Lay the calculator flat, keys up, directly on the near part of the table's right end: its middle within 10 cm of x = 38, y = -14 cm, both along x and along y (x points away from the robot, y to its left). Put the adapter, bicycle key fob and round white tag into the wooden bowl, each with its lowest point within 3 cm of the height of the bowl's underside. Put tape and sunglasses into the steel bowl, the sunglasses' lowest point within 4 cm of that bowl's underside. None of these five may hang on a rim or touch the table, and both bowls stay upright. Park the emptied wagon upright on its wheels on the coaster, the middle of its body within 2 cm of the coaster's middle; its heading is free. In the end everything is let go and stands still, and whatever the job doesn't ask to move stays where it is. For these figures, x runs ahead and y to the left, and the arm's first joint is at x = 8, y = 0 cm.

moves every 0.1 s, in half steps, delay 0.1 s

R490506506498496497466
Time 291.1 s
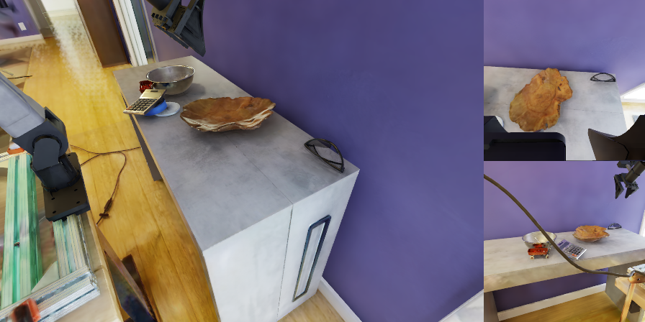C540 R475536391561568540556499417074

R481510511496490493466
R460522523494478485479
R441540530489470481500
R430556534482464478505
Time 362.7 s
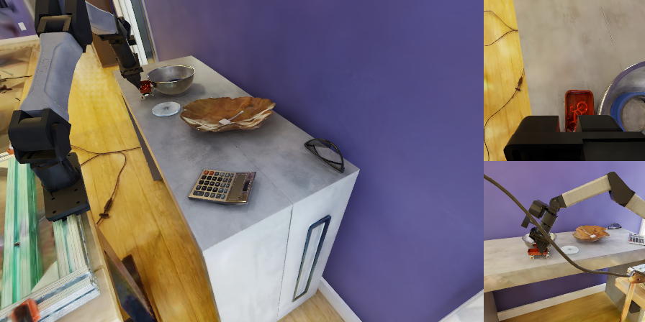C540 R392598491492587549595492529002

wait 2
R496492498500500500498
R490484499502500499498
R483474498504500500498
R474462499505500501498
R466446490
R462430483503500501498
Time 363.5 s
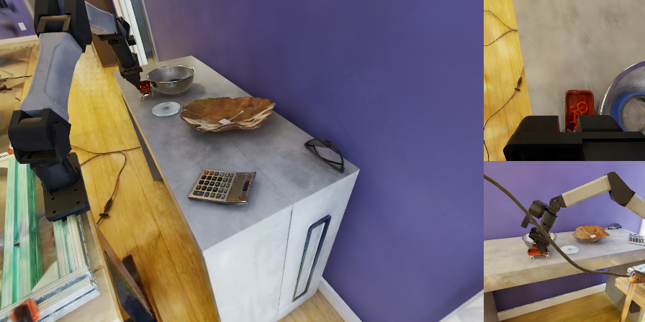C540 R391598491493587549595491528002

R459412473501500502498
R460394468501500502498
R473396477
R485402490508500502498
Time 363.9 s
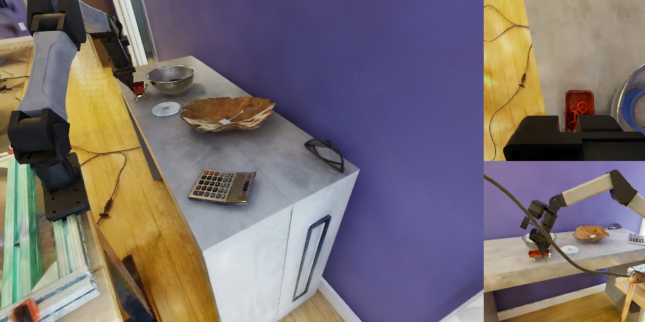C540 R386596487492589545595493530002

R497416499510500501498
R500428500510500501498
R499430503510500501498
R500430507512500500498
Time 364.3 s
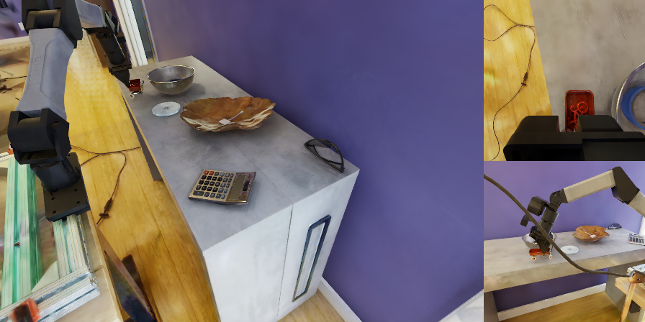C540 R385593486492589544595494530002

R500432507512500500498
R501442509510500501498
R500460507507500500498
R500484504
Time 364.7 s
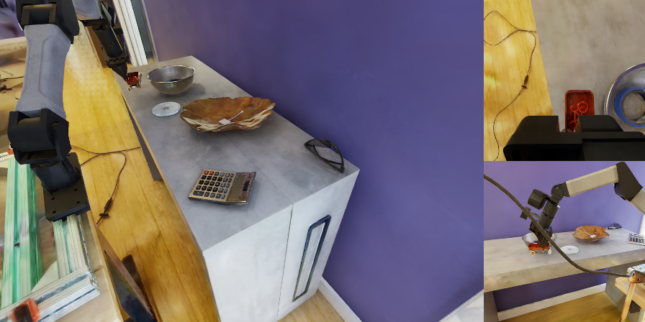C540 R385586486492587548595493529002

hold
R500508500
R499506503
R500506504
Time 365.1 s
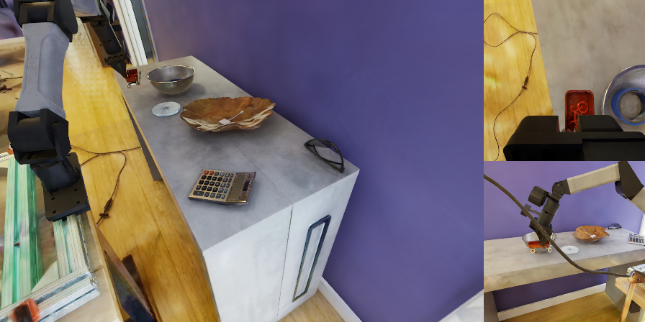C540 R385584486492587548595493529002

R499506505
R499508503
R500510500
R499514498
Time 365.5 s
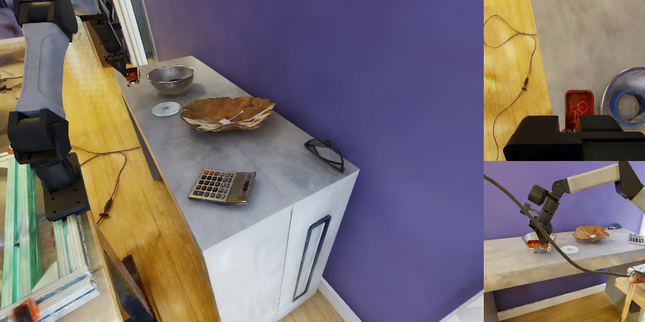C540 R385583487492587549595493529002

R500514500
R500512500
R502512492
R505510485500502500498
R511506468498504501498
R516494456500506500498
R524458449510510501498
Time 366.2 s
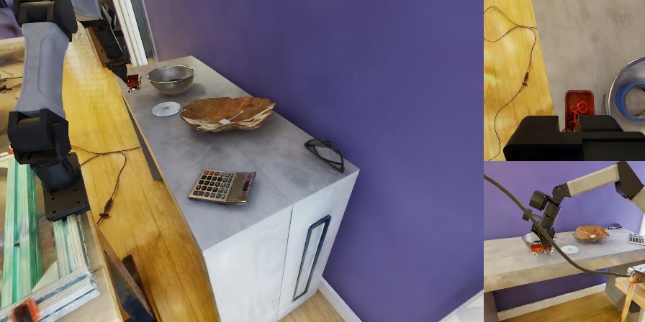C540 R386592479493591541595494529002

R527424454520512502498
R522416482527510503498
R527422487527512503498
R538442478524514502498
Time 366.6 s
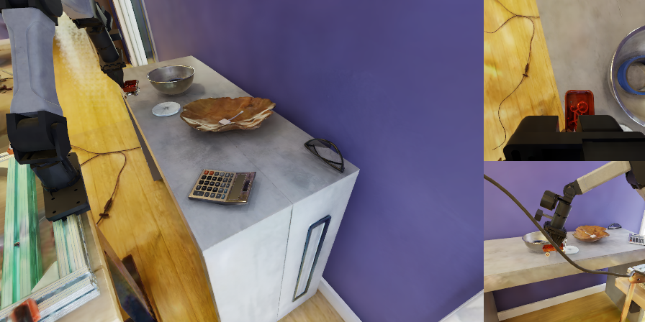C540 R388585470494590543596493526002

R539464468514514501498
R551470464513516502498
R561470469517516502498
R554470473517514502498
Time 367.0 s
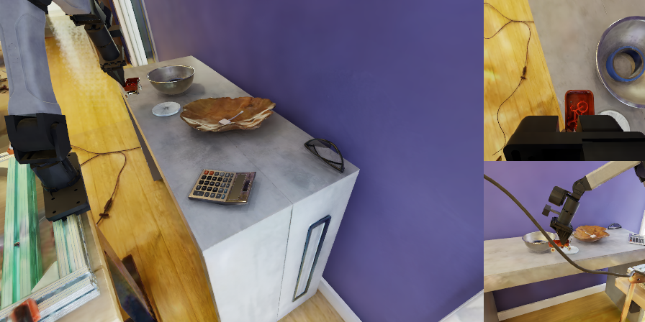C540 R394584461497590544598493520002

R567474484519514501498
R574480501523514500498
R569486504521512500498
R577494506519512501498
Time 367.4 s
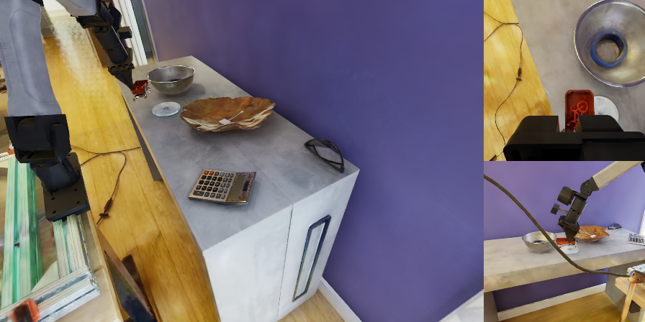C540 R405585456501589545599493511002

R574496512521508500498
R561494513520504498498
R551502517518500499498
R537506520516496500498
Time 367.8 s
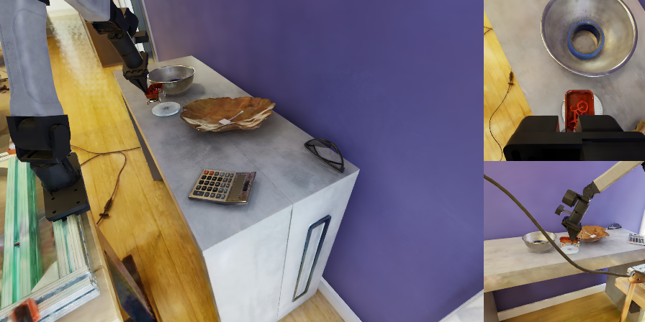C540 R415588456506588547600492504002

R529510522514494501498
R520522514510494501498
R512534509504492502498
R506542503501492502498
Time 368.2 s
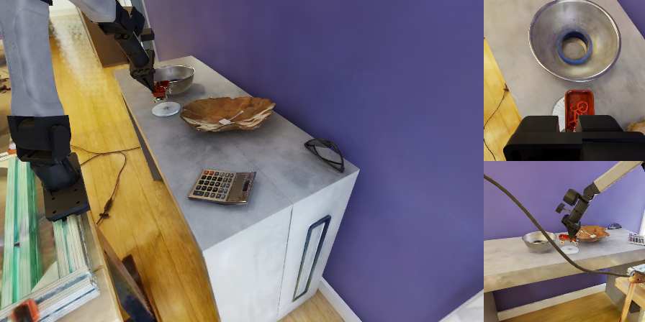C540 R420587459508585552599490502002

R502540499499492503498
R501536497500494504498
R502532499500494504498
R501536497499494505498
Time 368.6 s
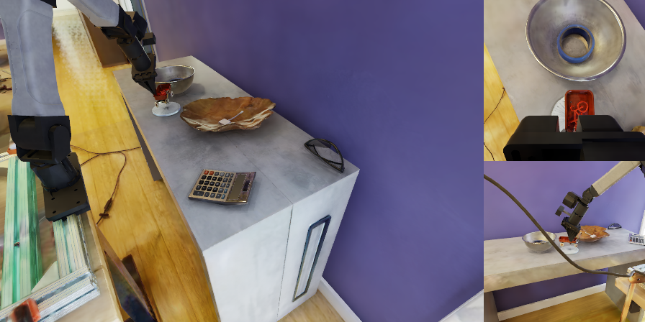C540 R420590459507586551599490503002

R501540495496494505498
R500534496498494504498
R501526497500494504498
R500516500502494503498
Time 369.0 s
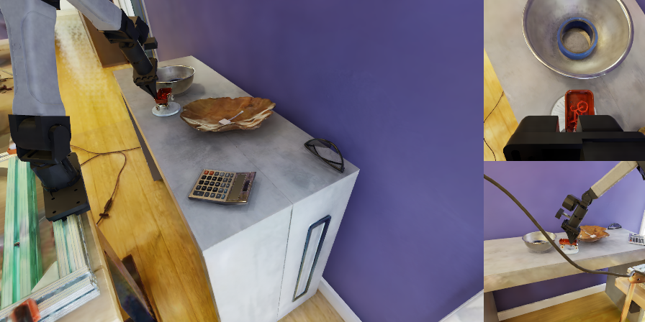C540 R420593458507587549599491503002

R500516500502494503498
R501514502502494503498
R501516502502494503498
R502514499
R501514497
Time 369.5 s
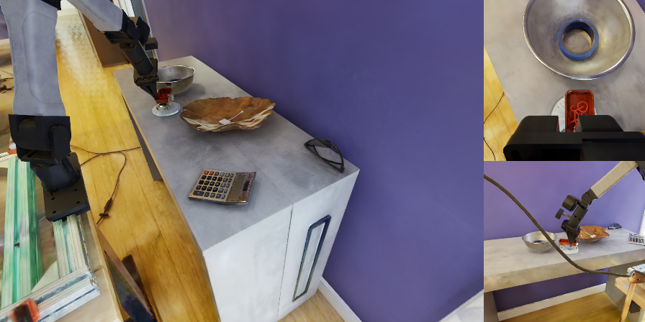C540 R420594459505587549600491505002

R498510497
R497504499
hold
hold
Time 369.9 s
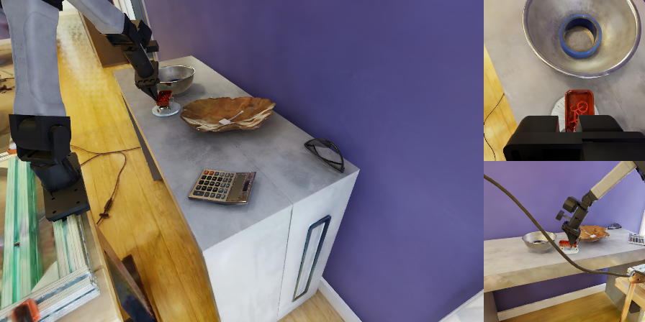C540 R420596458504587549600492506002

hold
hold
R499498498500502500516
R499498498500502500516
R499498498500502500515
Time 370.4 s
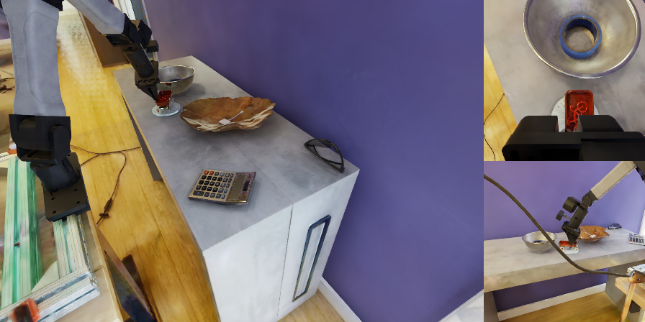C540 R420595458504587550600492506020

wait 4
R501484502502500499500
R503472505506500499500
R503450510511500498500
R505428516517500497500
R504422519516492495535
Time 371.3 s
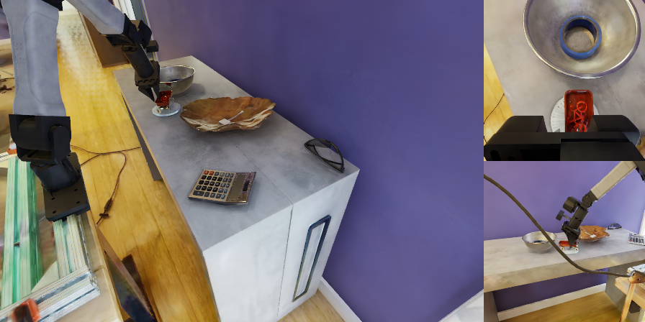C540 R420595458504586550599492506019

R507426519514484492535
R507446517506470490523
R509458516498456489500
R511464515495448487500
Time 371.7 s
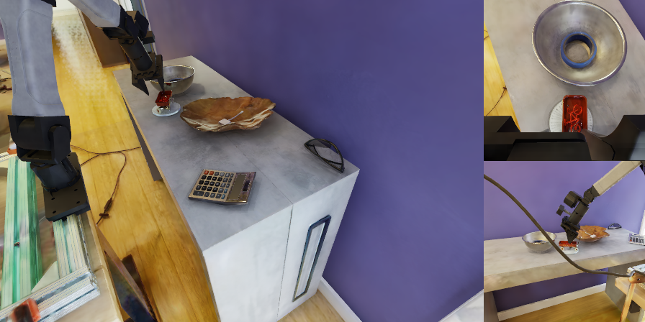C540 R421588461502584555598488515055

R513474511490444487500
R512494500483442487500
R508512493477440488500
R506522487474438487500
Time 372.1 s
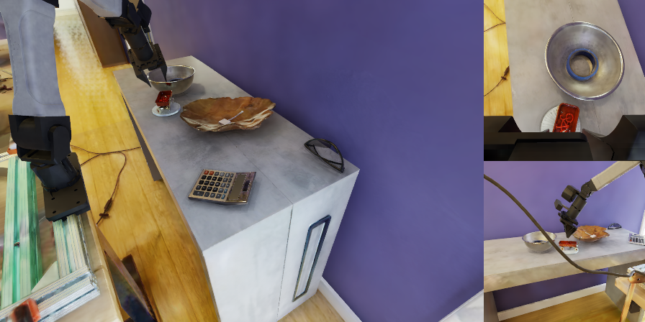C540 R423583465495584554590480538054

R506522483474438487500
R506518483475438489500
R508514486477440488500
R507512489477440488500
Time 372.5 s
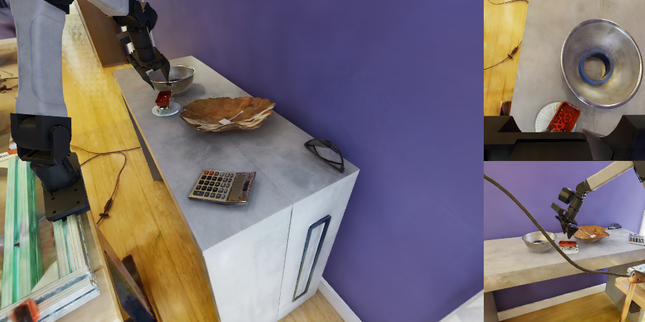C540 R424585465489588545577479560054

R509512488477440488500
R508514486475440489500
R509514483475440489500
R509514483475440489500
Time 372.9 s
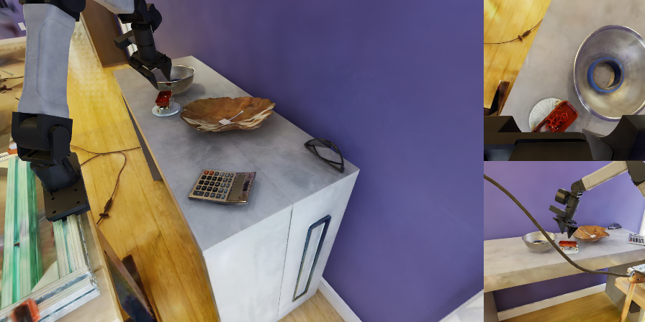C540 R425585467485592536557479580054

R508514482475440489500
R511514482475440489500
R512514481475440489500
R512514481476440486500
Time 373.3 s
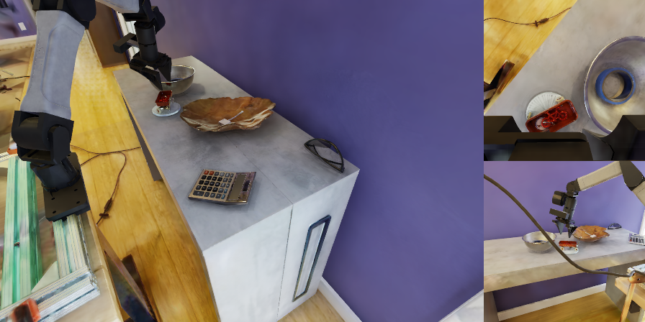C540 R426586468482596523528483594054

R516514479475440485500
R515510478479456487500
R511508480483472491500
R507506480485484495500
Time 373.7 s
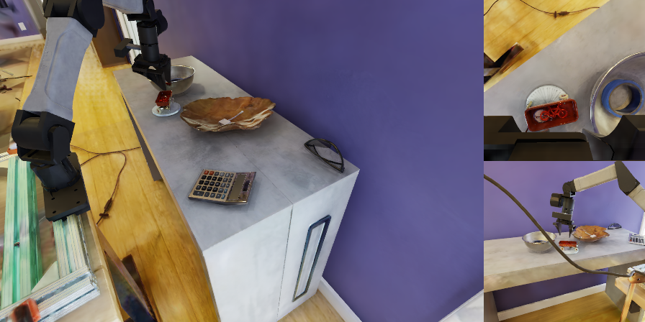C540 R427587468483597514508487599054

R507504484489490497500
R506504487491492496500
R506506487492494498500
R506506490494496497500
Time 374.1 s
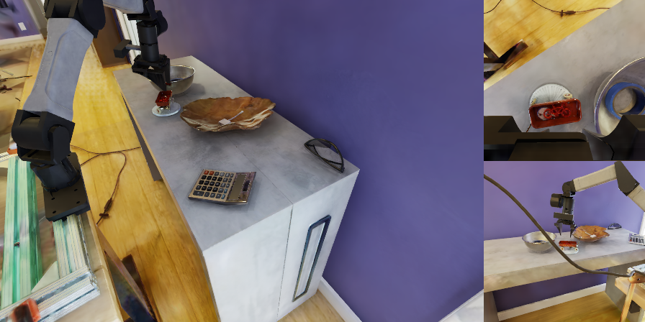C540 R427587466483598510503490599054

R505504493
R503502498
hold
hold
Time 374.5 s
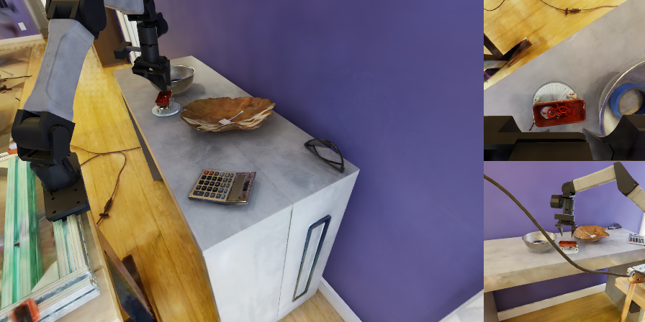C540 R427588465484598508501493600054

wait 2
R494506501499500498500
R489512502499500494500
R483520503497500490500
R480528502496500489500
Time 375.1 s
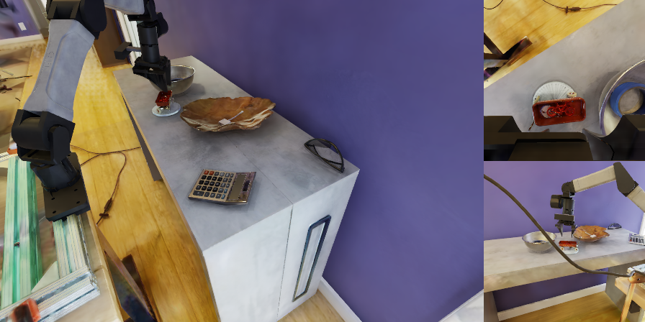C540 R428588465486599507501493600054

R477538500495500491500
R480542498495500496500
R486542496495502499500
R495540499
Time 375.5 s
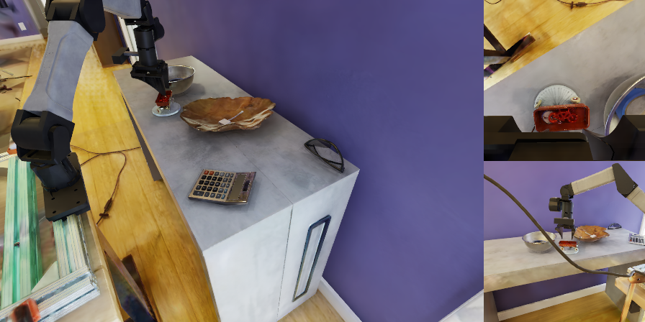C540 R426592464488599503499497600054

R494530501
R493520504
R493514508
R493512508503504501516
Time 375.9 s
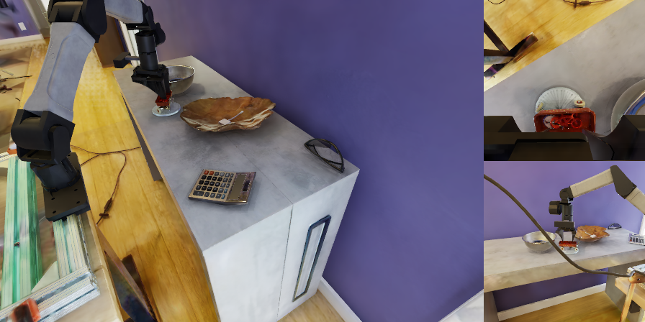C540 R426595463488599501499499600054

R492512507503504501516
R494512506502504499509
R493508504
R494504501
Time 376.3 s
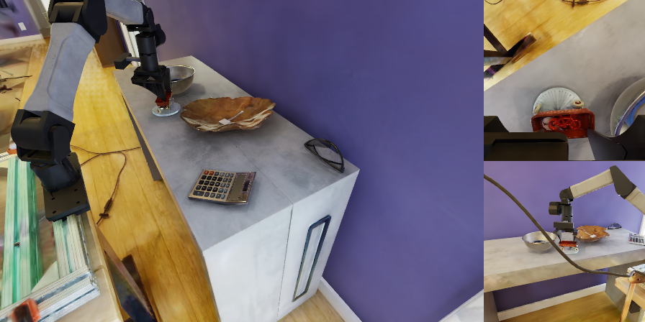C540 R426596464489599502501498600071

R494502501
hold
R501504497
R501508495498500501500
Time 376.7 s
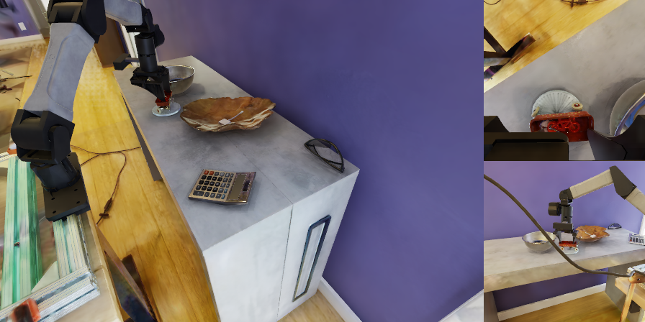C540 R425596464489599503501498600071

R501512495497500502500
R501514495
R501514495496500500500
R502514496
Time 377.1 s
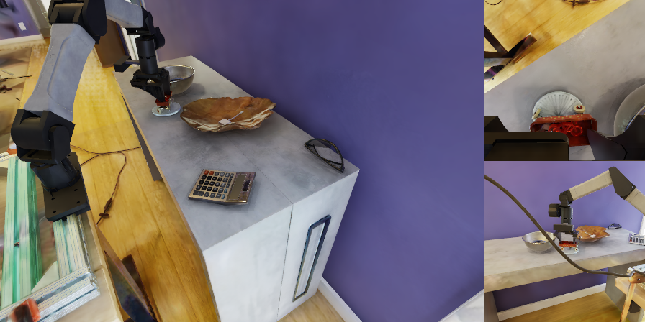C540 R425598463489599501501499600071

R502510496
R501508497
R501508497
R501508497
R501508497
R501508497
R501508497
R501508497
R501508497
R501508497
R501508497
R499506498
R501506497
R501506497
R499506498
R499506498
R499506498
R501506497
R501506497497500502495
R499506498497500502495
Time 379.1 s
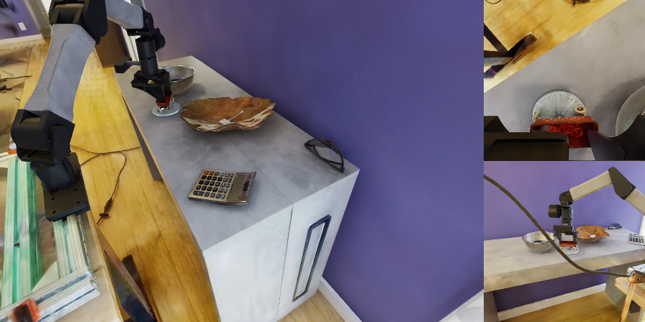C540 R425599463490599501501499600069

R498506497497500502493
R496506493497500502493
R499506494497500502495
R498506492497500502493
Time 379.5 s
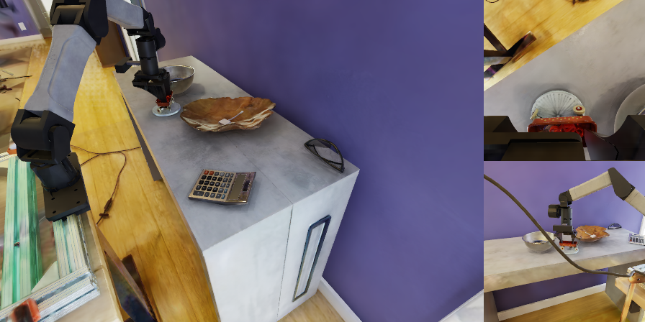C540 R426599464490600501501499600056

R496506493498500504493
R496506493498500504495
R497506495498500504493
R497506495498500504495
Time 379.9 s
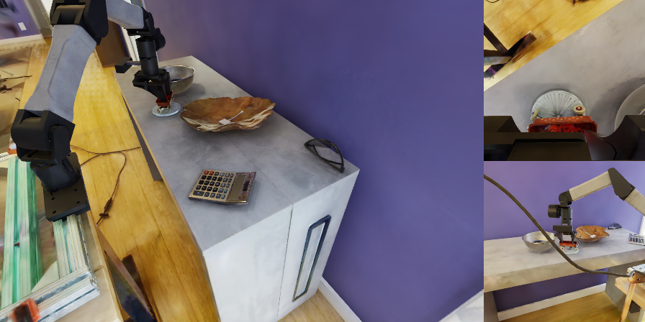C540 R426599464490600501501500600055

R497506495498500504495
R495498496499500503507
R495490499501498502500
R498474504505500501500
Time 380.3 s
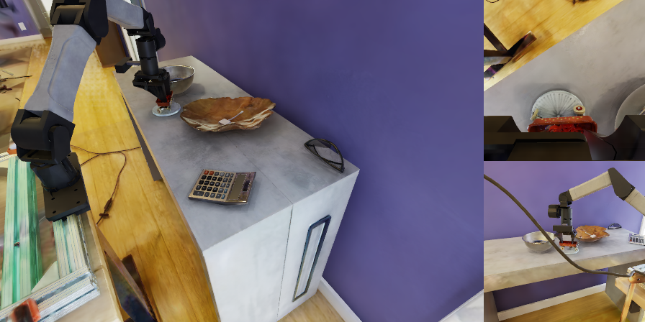C540 R426599464490600501501500600055

R500458507510500501500
R500440512513500502500
R500422516518500499500
R499396522522498499500
R500370528530498499500
R502372527530500499500
R501378525529500497500
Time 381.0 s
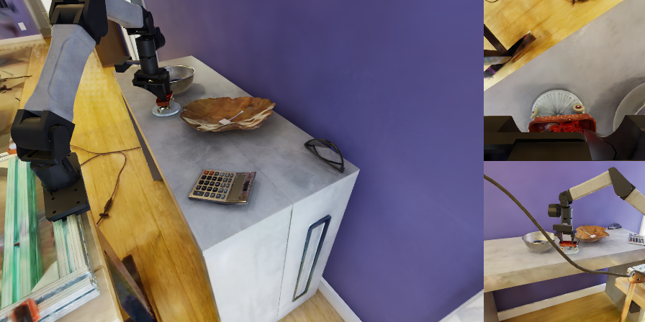C540 R426597464490600502501498600055

R499394522525498499500
R498410517521498500500
R500416516519500501500
R498416517519498501500
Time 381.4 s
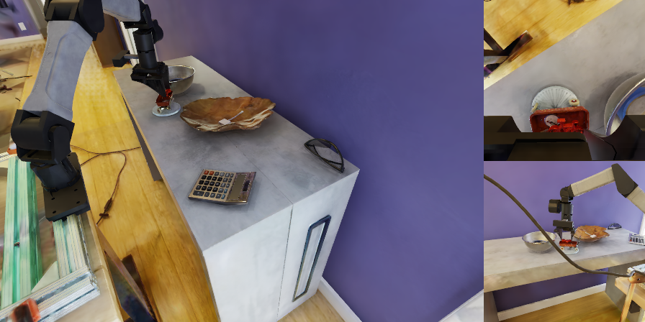C540 R426593465491599505501495600055

R498418517519498501500
R499426514518498499500
R500442512513498499500
R500468504506500499500
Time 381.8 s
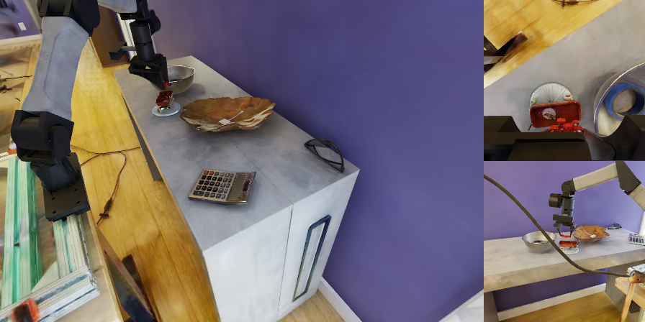C540 R426585467491599512501488599055

R500496500
R499510498
R501510497
R501510497
R501510497
R501510497
R501508497
R501508497
R501508497
R501510497
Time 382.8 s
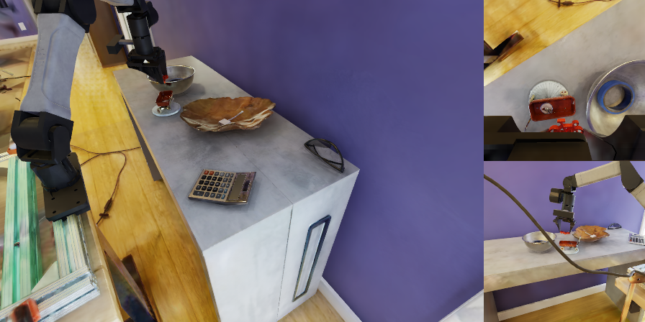C540 R426581468491599515501485599055

R501510497
R501510497
R501508497
hold
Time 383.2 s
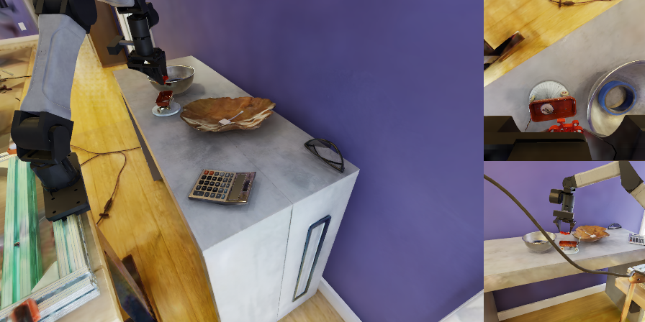C540 R426582467491599514501486599055

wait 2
R510498494500502500500
R522496490501506502500
R540494477502512503500
R559492466501518506500
R574488457504524507500
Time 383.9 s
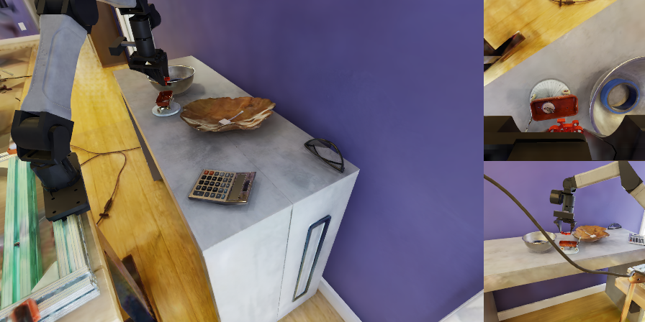C540 R430584464491599511504490599055

R580474463508528507500
R569464472515526505500
R566456482518526503500
R568456486520526502500
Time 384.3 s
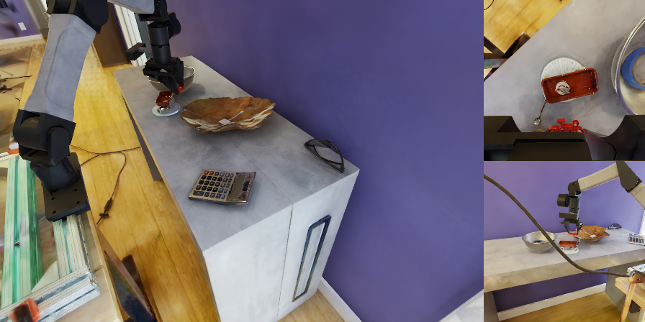C540 R443587456489599508519494598055

R575460489521528500500
R582466485518530499500
R584468481517532497500
R583468484517530497500
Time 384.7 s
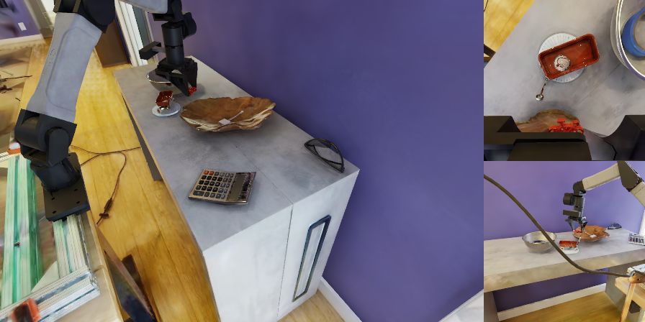C540 R455587451490599511533493594055

R583472487517530497500
R586478489519530496500
R587482494518530494500
R588498495516528495500
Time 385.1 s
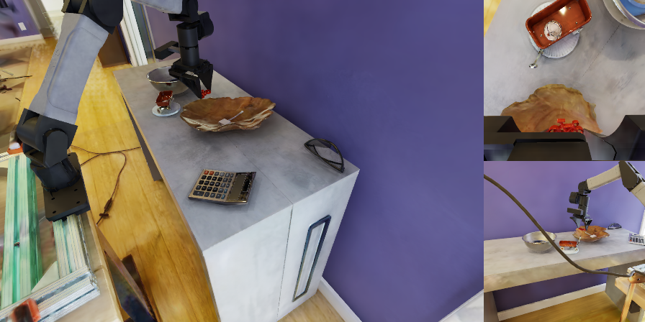C540 R466586445492599513545492589055

R585516499514524496500
R565526504511518498500
R548542507509510499500
R535542512509506499500
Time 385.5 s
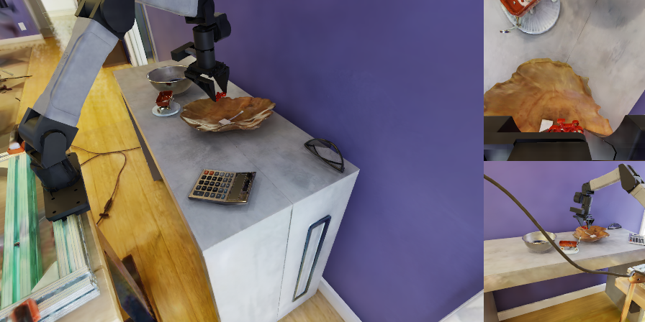C540 R479589441495599515556490582055

R532538519511502496500
R524534521510500497500
R519532517509500499500
R514530513507500500500
